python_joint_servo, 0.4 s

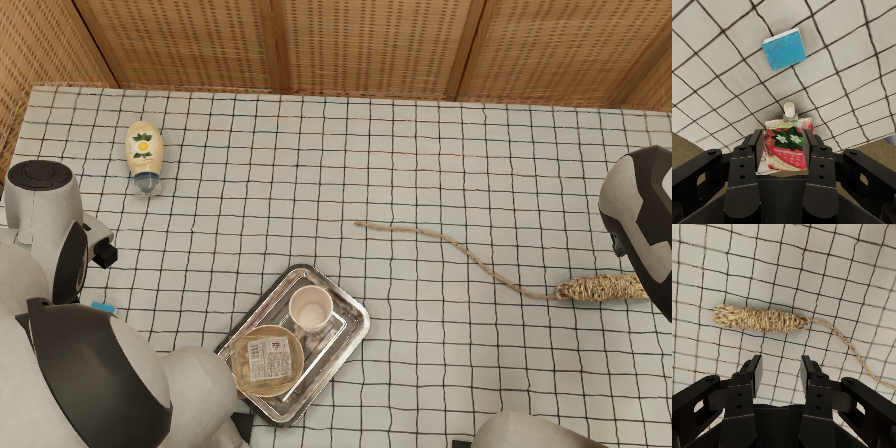R joints -18 -27 -3 -156 -2 129 101, 346 -382 220, 0 0 -100, -25 97 0, 35. L joints 44 -21 -2 -172 36 137 -5, 155 479 110, -37 23 -90, -47 -88 -3, 36. Camera -5 20 1025, 38 4 -92, 12 -99 0
right.servo_j([-0.311, -0.467, -0.049, -2.721, -0.027, 2.258, 1.756])
right.gripper.move(0.035)
left.servo_j([0.773, -0.371, -0.041, -2.993, 0.624, 2.384, -0.086])
left.gripper.move(0.036)

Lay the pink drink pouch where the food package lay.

left.servo_j([0.854, -0.183, -0.033, -2.986, 0.767, 2.523, -0.196])
